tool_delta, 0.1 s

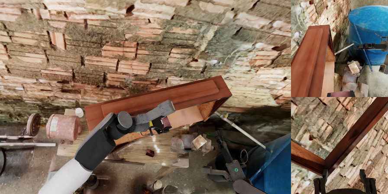R 457 895 320, -38 -17 91, -53 -76 -37, 70. L 193 805 330, 75 59 31, 33 7 -94, 44. Camera 1179, 11 87 48, 99 -13 0

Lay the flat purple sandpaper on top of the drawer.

R500500500 L535464499499494499494
